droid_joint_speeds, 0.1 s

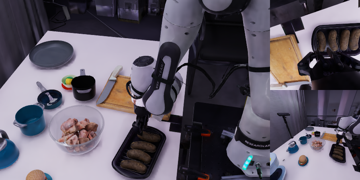R joints -12 20 1 -153 0 174 3, 390 -80 52, -1 0 -100, 26 97 0, 41. Camera 260 712 970, 15 -74 -66, -98 -20 0

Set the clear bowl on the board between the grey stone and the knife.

[-0.20, -0.60, 0.19, 0.00, 0.41, -0.59, -0.21, 0.63]
